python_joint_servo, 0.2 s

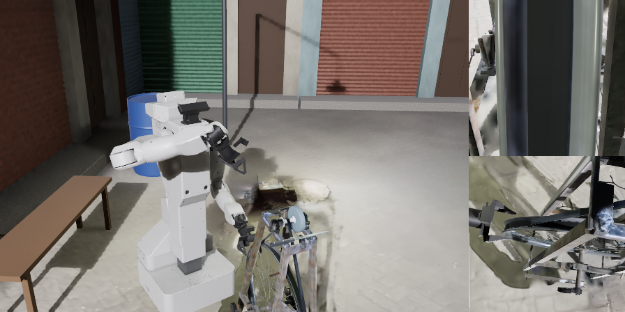R joints -104 -41 82 84 -40 -51 77, 636 -48 1163, 4 56 -83, 100 -7 0, 89. L joints -17 9 -13 -108 5 23 -3, 527 120 614, 90 -19 -40, -21 -98 0, 83. Torso joints -483. Base. Head 0 41. Camera 2044 -983 1840, -79 51 -34, 54 84 0
right.servo_j([-1.807, -0.710, 1.425, 1.470, -0.699, -0.886, 1.339])
right.gripper.move(0.089)
left.servo_j([-0.289, 0.151, -0.226, -1.877, 0.094, 0.396, -0.055])
left.gripper.move(0.083)
torso.move(-0.483)
base.move(0.000, 0.000, 0.000)
head.move(0.000, 0.715)

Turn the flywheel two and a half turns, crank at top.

right.gripper.move(0.090)
left.servo_j([-0.334, 0.157, -0.226, -1.790, 0.086, 0.177, -0.047])
left.gripper.move(0.084)
